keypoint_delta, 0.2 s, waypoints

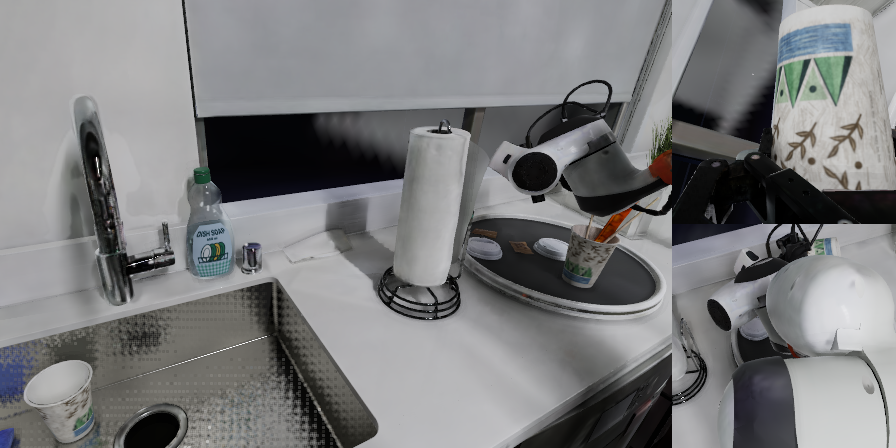R 509 260 912, 46 25 85, 28 87 -40, 78. Camera 449, 2 42 91, 100 -5 0

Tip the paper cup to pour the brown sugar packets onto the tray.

R499502491545493477453503524
